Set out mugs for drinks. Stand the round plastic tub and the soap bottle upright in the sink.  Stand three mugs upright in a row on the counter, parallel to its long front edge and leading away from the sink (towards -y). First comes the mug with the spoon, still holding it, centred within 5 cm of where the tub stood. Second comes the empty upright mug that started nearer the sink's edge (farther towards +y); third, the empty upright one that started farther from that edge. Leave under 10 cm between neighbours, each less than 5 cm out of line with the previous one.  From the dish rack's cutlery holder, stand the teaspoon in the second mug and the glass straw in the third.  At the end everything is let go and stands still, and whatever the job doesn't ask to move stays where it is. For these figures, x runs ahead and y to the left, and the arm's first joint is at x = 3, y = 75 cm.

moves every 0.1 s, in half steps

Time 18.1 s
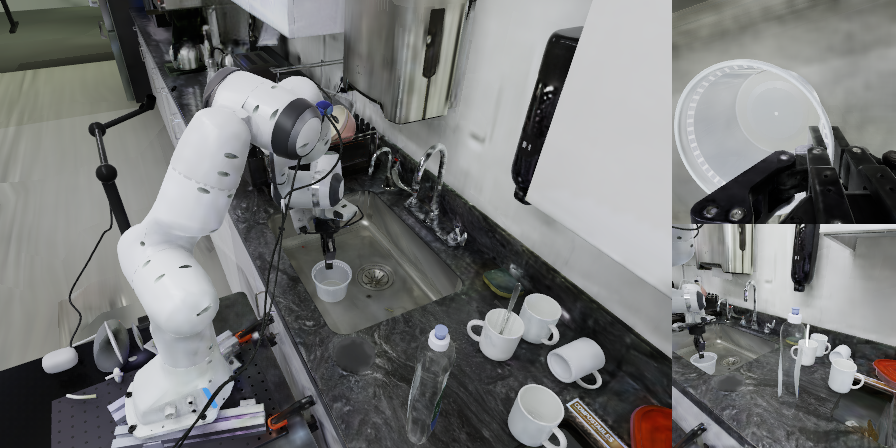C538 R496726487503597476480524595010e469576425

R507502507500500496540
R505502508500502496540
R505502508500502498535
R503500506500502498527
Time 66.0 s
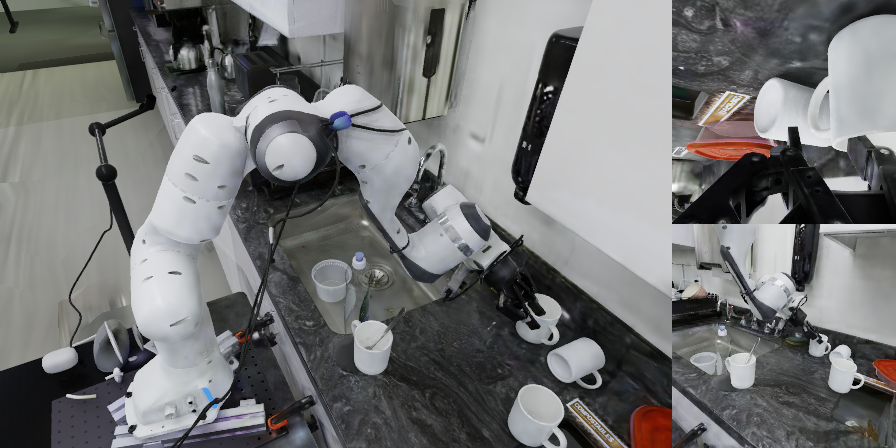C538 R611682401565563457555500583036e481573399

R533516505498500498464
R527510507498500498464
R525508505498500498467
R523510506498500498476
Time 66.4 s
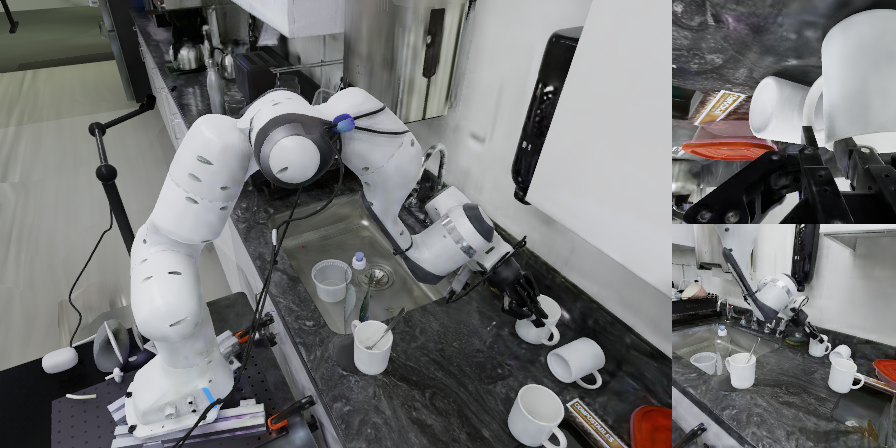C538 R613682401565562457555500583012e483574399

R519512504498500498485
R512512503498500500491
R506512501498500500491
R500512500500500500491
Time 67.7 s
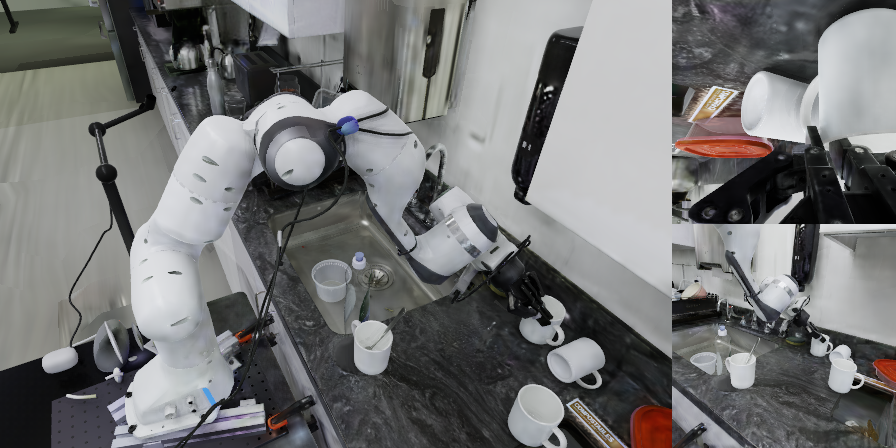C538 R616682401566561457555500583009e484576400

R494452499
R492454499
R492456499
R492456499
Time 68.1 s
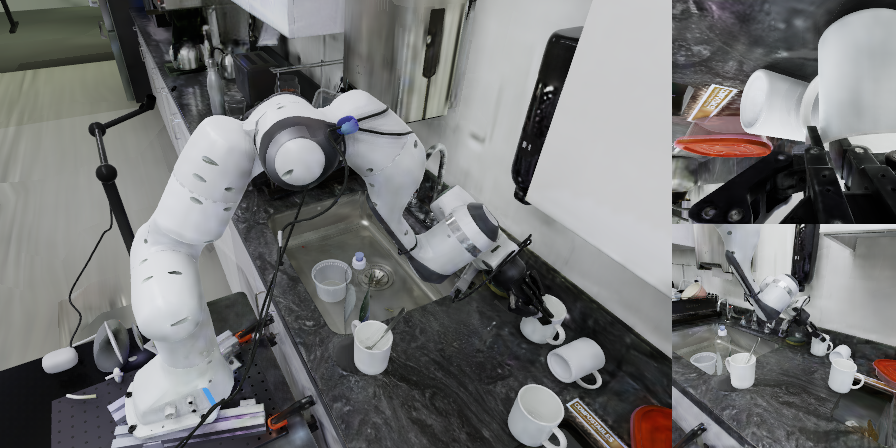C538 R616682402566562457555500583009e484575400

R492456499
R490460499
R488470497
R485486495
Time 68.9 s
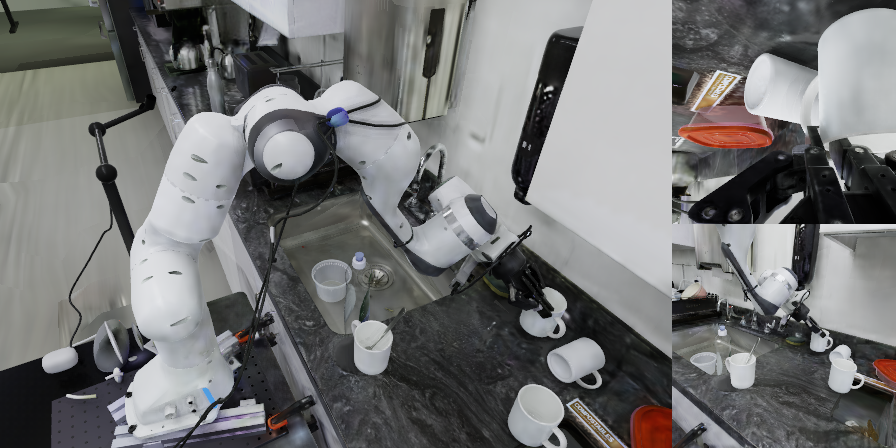C538 R614676401566562457555500584009e481572399

R504502498
R506500499
R506500499
R506500501
R506500501
R506500501
R506500501
R506500501
R506500501
R506500501
R504502502
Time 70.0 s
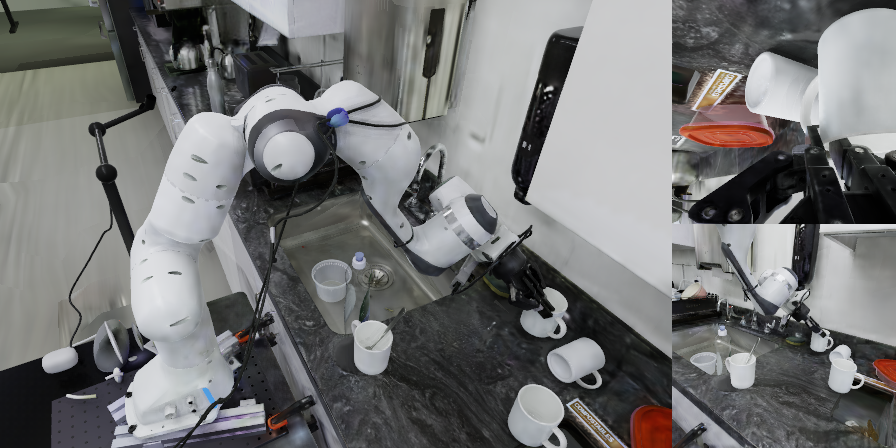C538 R615676401566562457555500583009e481572399

R504502502
R502504502
R502504500
hold
hold
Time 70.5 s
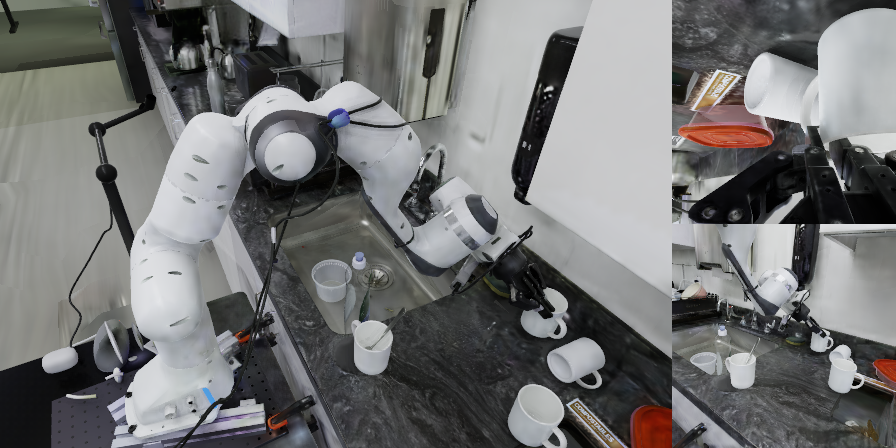C538 R615676401566562457555500584009e481573399

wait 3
R482498522500494500491
R467498546500488500491
R436494543500490500491
R409488530500492500491
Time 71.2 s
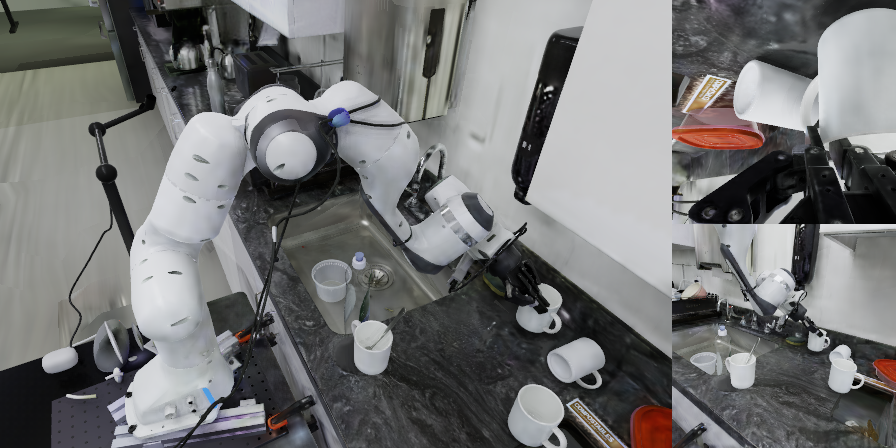C538 R613677406567562459552500585009e480572399

R390480509500498500491
R381472480500506500491
R379466458500512500491
R378466446500514500491
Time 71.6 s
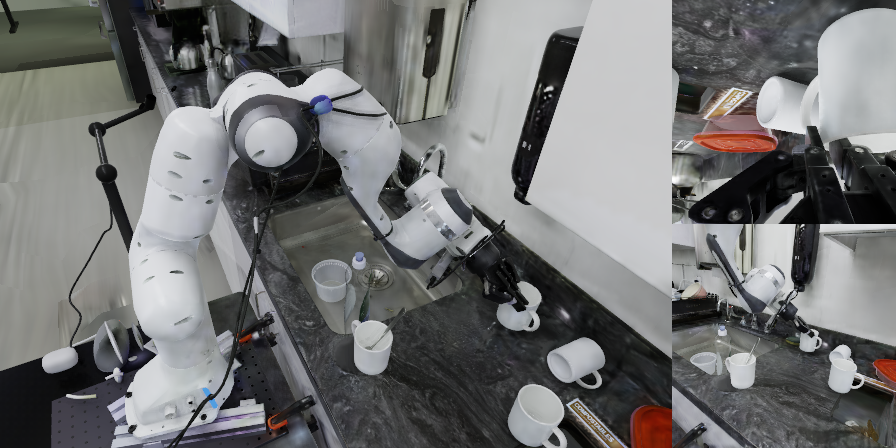C538 R601676405566562457555500584009e473566398

R403470456500510500491
R403472454500512500491
R401474452500514498491
R392474447500516498491
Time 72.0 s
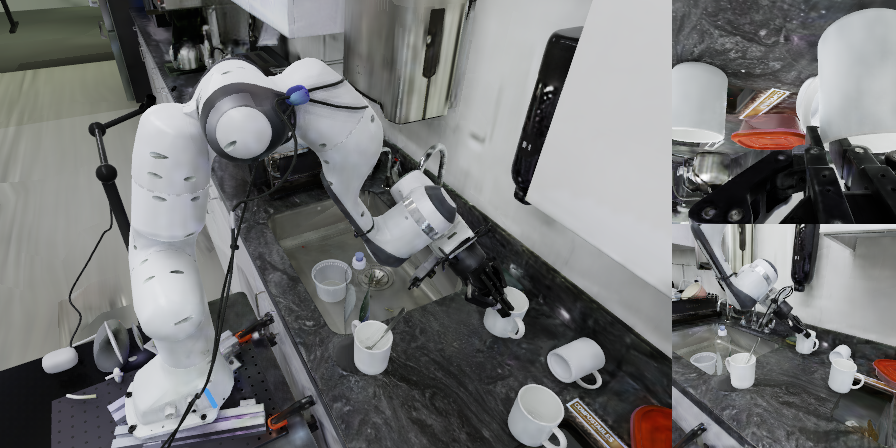C538 R591674398562562452561500579009e466561395

R410478461500512500491
R405476460500512500491
R403474456502514500491
R392474449502518500491
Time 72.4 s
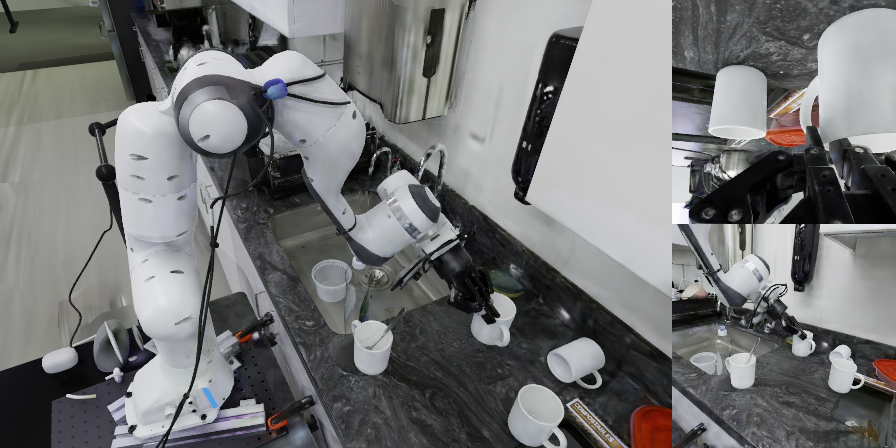C538 R581672392559561447566501575009e459558392

R410478461502514500491
R405478460502514500491
R401478458502516500491
R393478453504518500491
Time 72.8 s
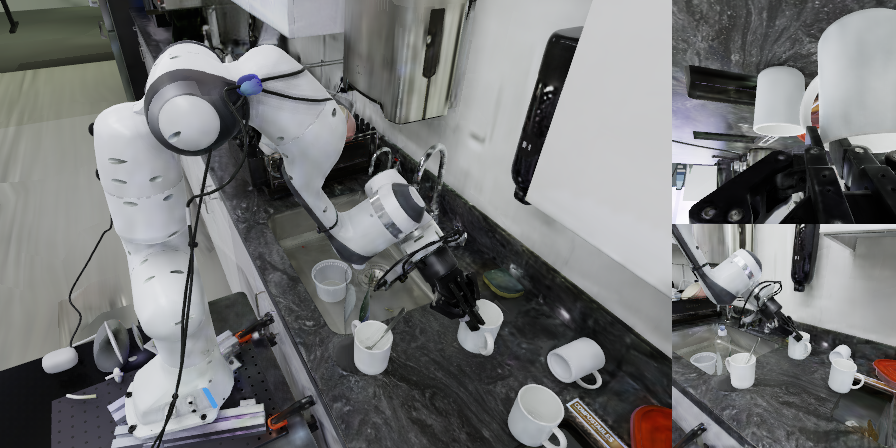C538 R571670386555561442572501570009e452555389

R410480463504514500491
R406478463504514500491
R401480460504516500491
R393480453504518500491
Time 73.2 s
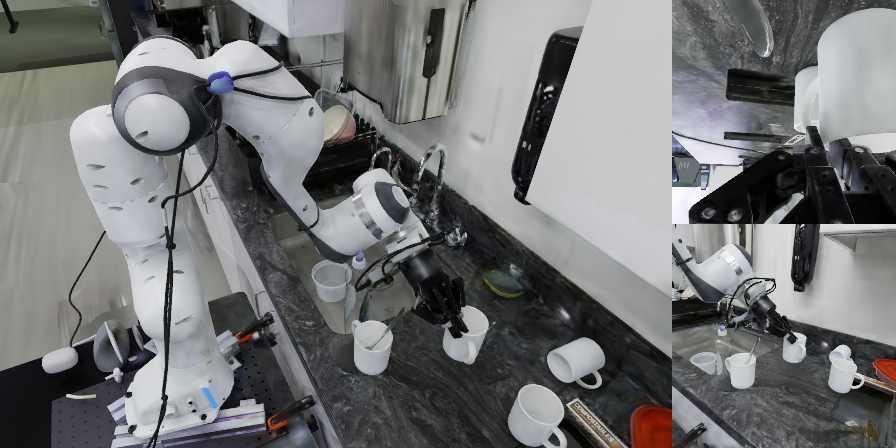C538 R561668380550561438577501563009e444553385

R410484465504514500491
R408488465504516500491
R404494462504520500491
R393500457504526500491
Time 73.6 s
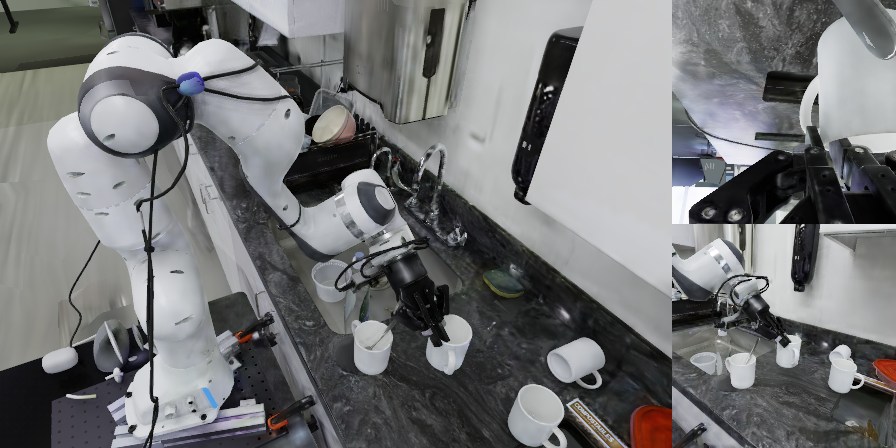C538 R550667373543561434583501556009e437551382

R412500469504520500491
R411506473504522498491
R407512473504526498491
R402516470502530498491
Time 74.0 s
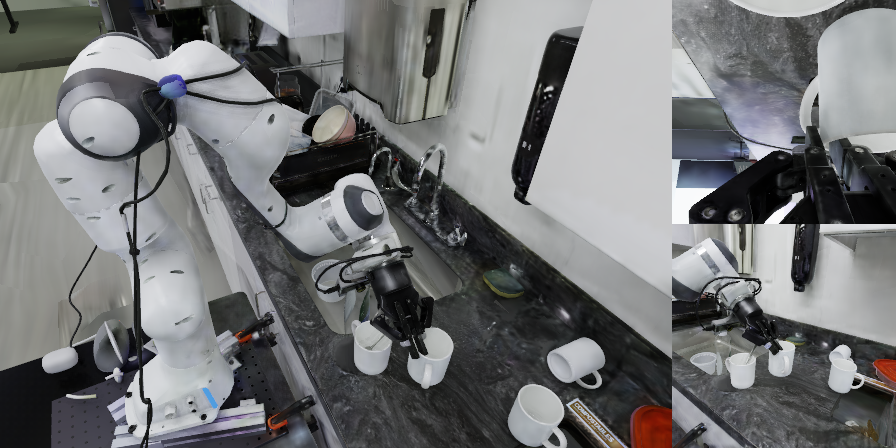C538 R539669368534561429590501544009e433551380

R400526470502530498491
R400534470502532498491
R419528478502524498491
R445536490502516498491
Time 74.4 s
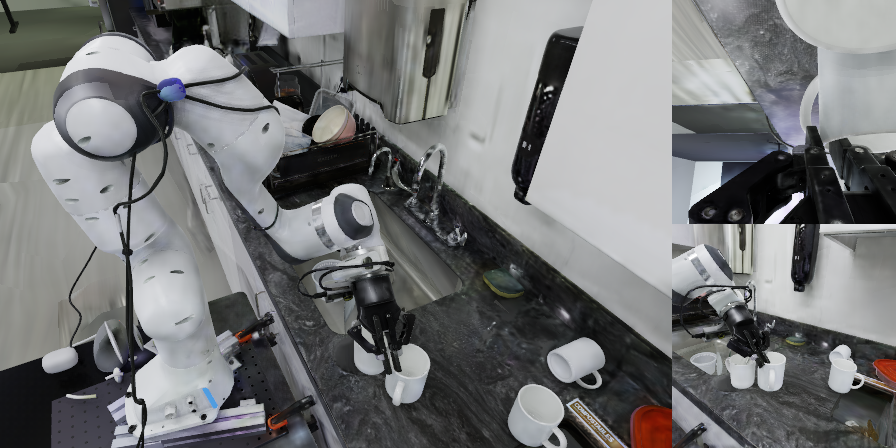C538 R528674363524561424595501531009e432551380

R466546498502508498491
R478546502
R486546503
R493534507
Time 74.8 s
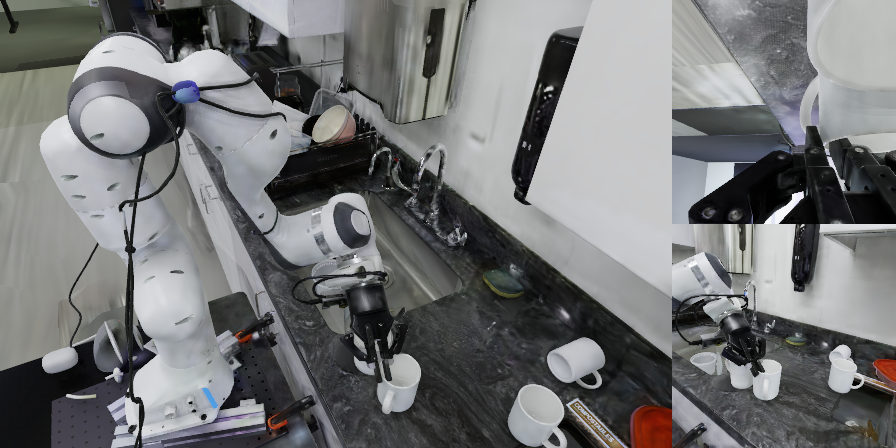C538 R525679362521561423596501527009e435551381

R497520506
R501510506502496498527
R503504508504496498527
R503502508504496498526
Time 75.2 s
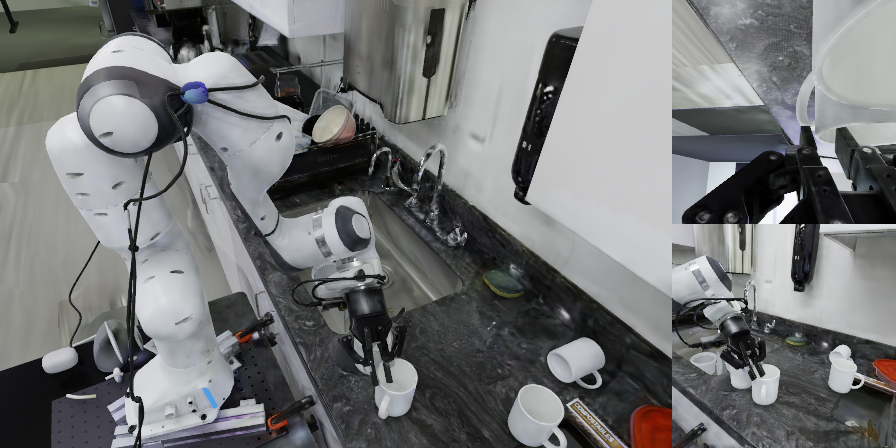C538 R525681362520561423596501526022e437551382

R501504508504496498518
R499506506504496500510
R494506505
R492504501
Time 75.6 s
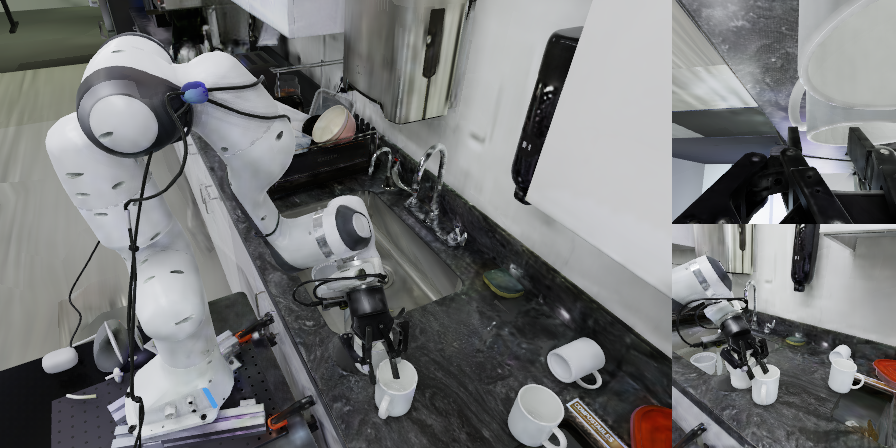C538 R526681363522561424596500528036e437551382

R492504499
R492502499
R494500499
R496498498
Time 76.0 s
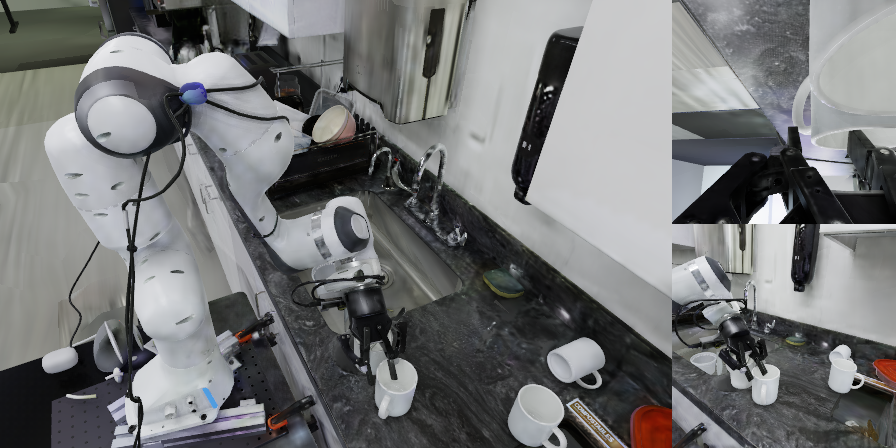C538 R525681363522562425596500528036e436551382

hold
hold
R496480517
R491462531
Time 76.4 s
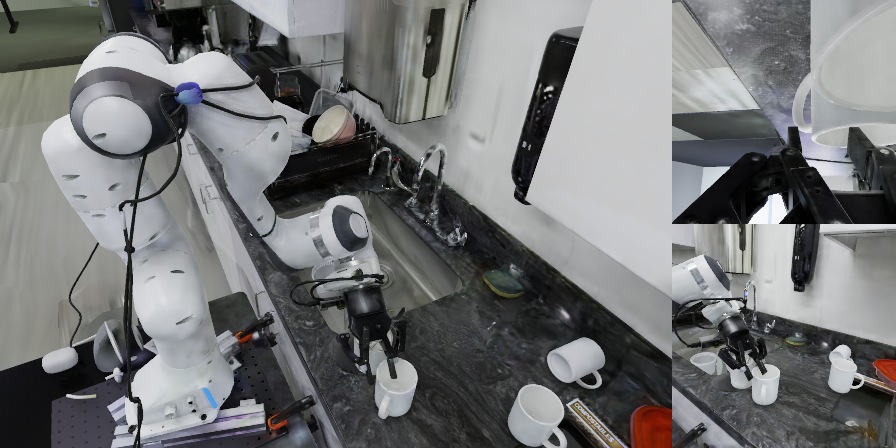C538 R525681364523562425596499528036e434551381

R489428533
R487396528
R488392515
R491398507
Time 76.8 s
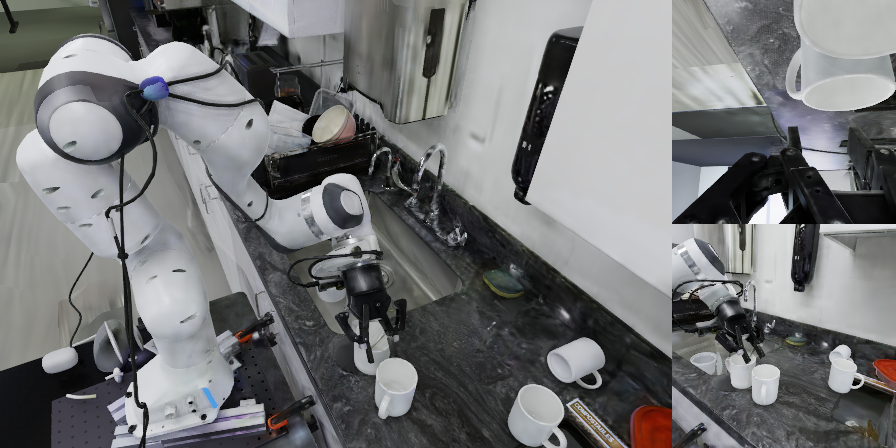C538 R524669368524562425596498529036e426551377

R490430501
R490460501
R490482501497502506500
R490494501495502507500
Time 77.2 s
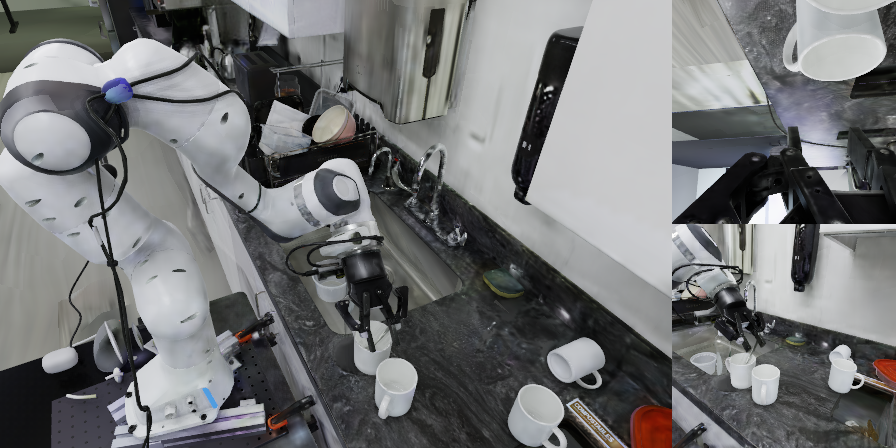C538 R524662368525562426595497530036e419552373

R490498501495504507500
R490498501495504507500
R494498503496502504500
hold
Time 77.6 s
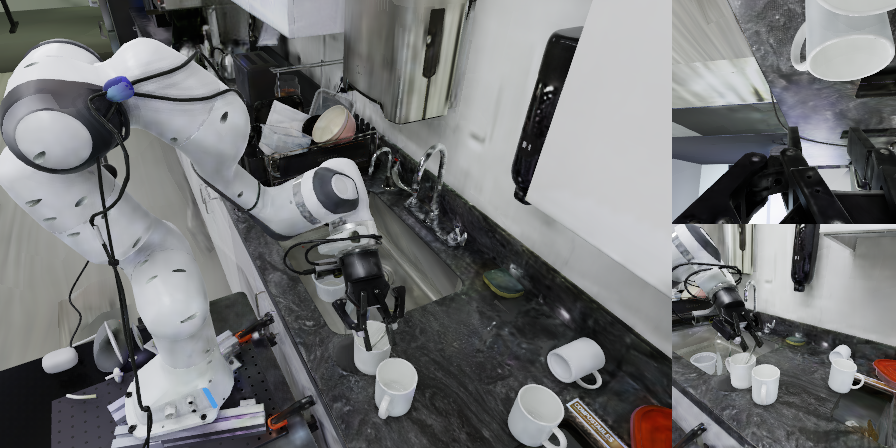C538 R523662368523562425596499529036e419552374

hold
hold
R504500500
R506500499
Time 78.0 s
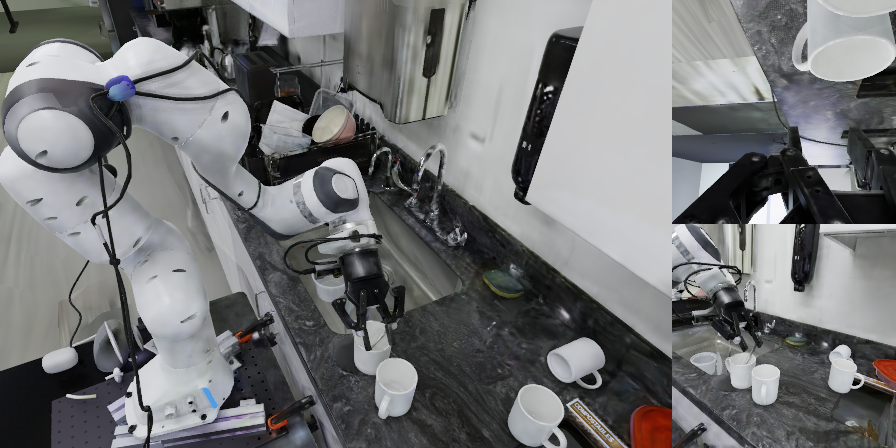C538 R523662368523561424596500529036e419552374

R504500500
hold
hold
hold
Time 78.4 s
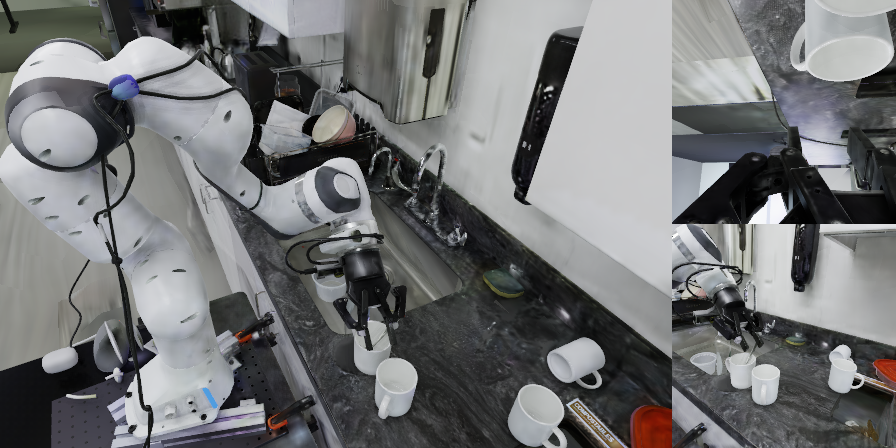C538 R523662368523561424596500529036e420552374

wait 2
R512502501502500502500e507498507
R547506503509494507500e528496521
R599512506516488514500e562494540
R655524502524478518500e604496554
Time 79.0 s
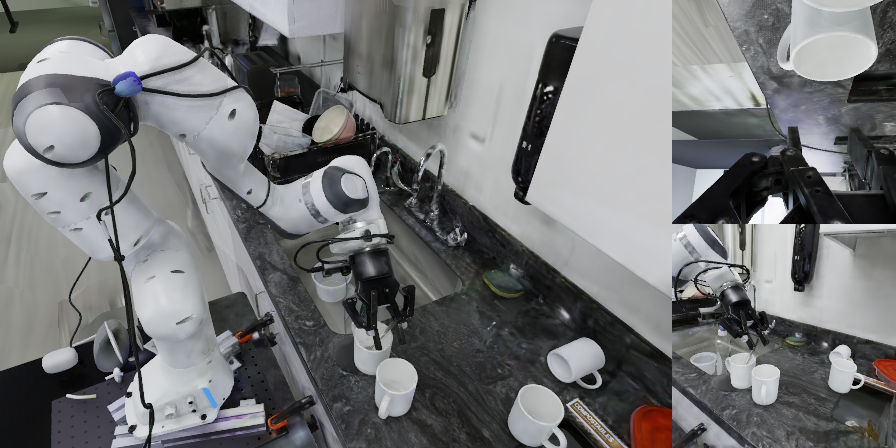C538 R530662368523565428595502532036e424552377

R704534487528472519500e644502555
R734546466530466519500e677514544
R744554445528462515500e693526522
R732556430523462510500e687538503
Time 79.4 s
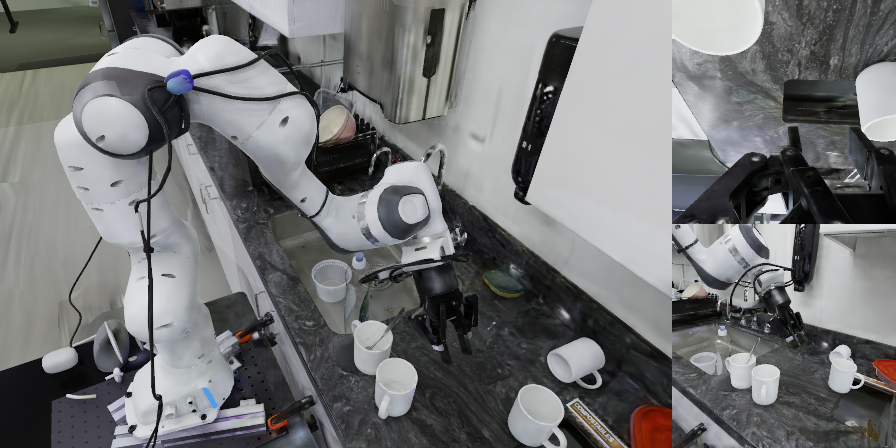C538 R560665363529577443588503548036e442552382

R697552425517466504500e662544487
R643542443512474501500e619538482
R586530475508484499500e573526484
R544516501504490500500
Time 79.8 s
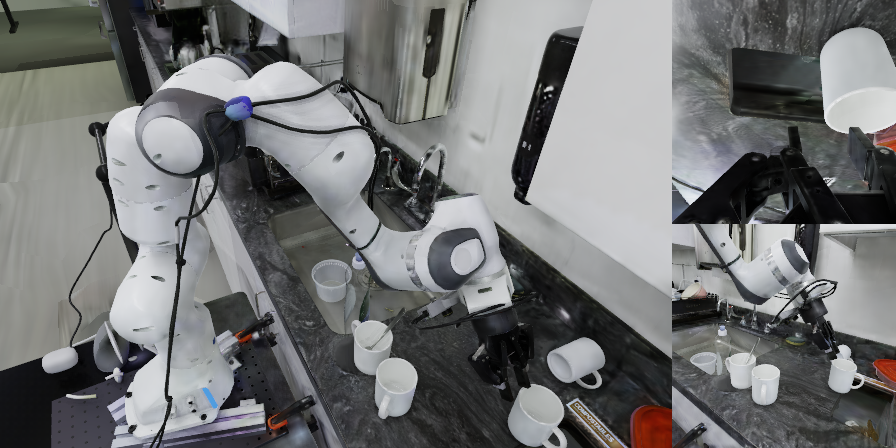C538 R581671352533581451582501557036e459557380

R520506516502494500500
R508500519
R503500512
R499502506
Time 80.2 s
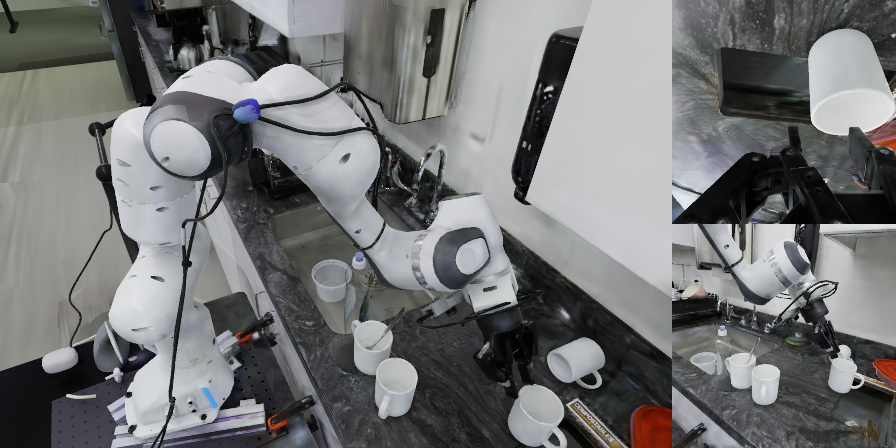C538 R583671354534581452581500559036e461558380

R498504504
R498504502
R498504502
R507522493
R514540482
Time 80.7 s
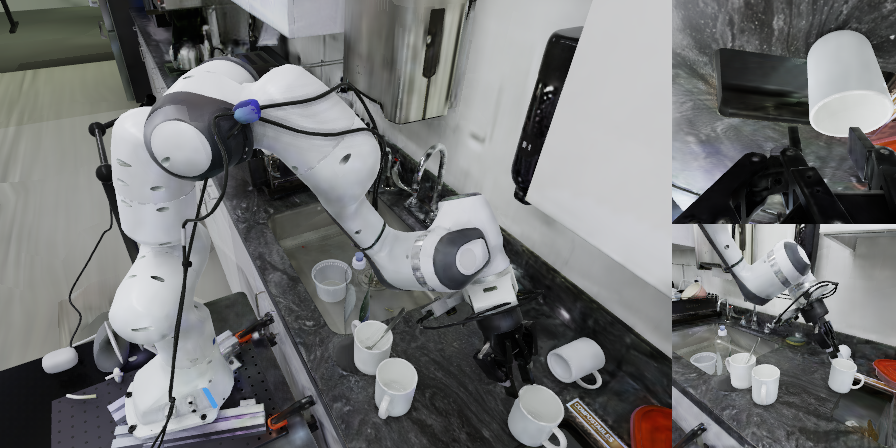C538 R583672354534581453581500559036e462558380

R519552472
R527556465
R532552462
R535548464
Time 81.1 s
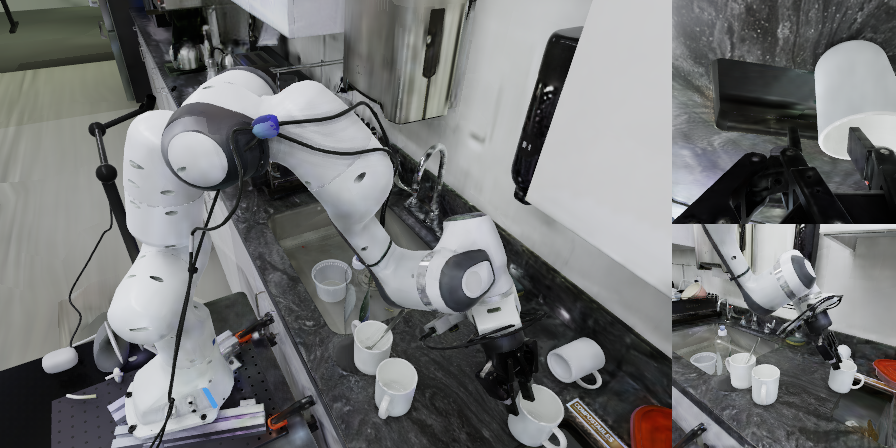C538 R584680350533582454580501560036e467561378

R535544468497500494500
R533542470497502494500
R526528479497502494500
R521516486
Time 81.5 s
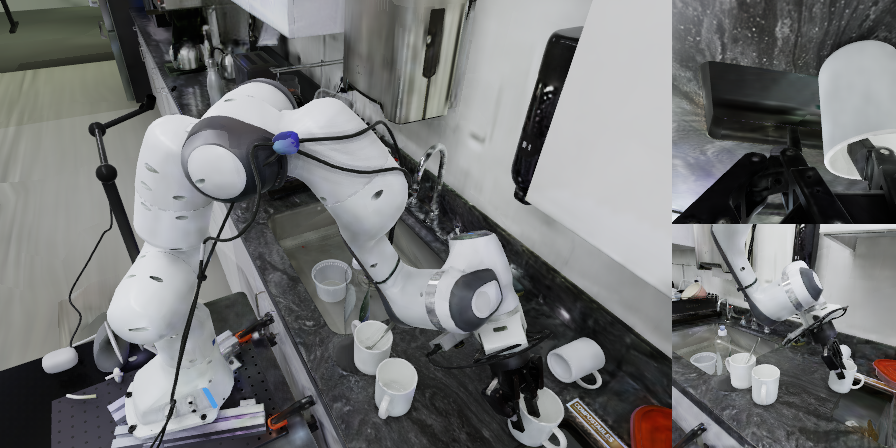C538 R587686347533582454580501560036e472564377

R515504492497502494464
R511498493497502494464
R509496493497502494466
R507496493498500496475
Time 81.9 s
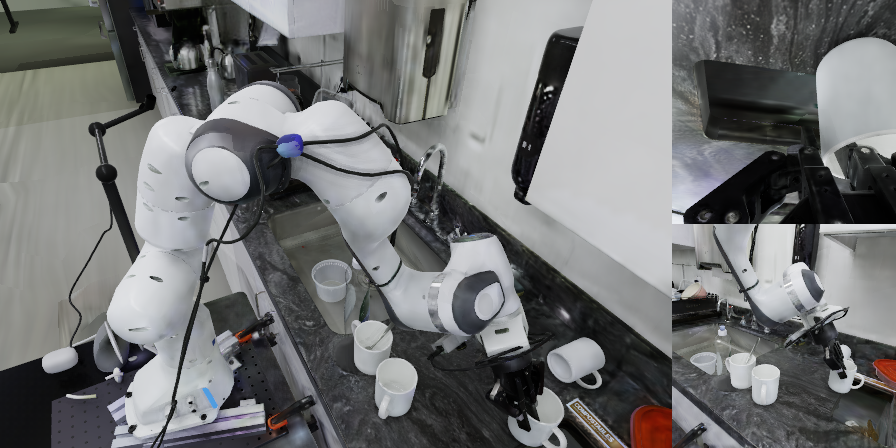C538 R588686346534582454580500560012e473565377

R506498495498500496484
R504500496498500498491
R504500498498502498491
R502500500498500500491
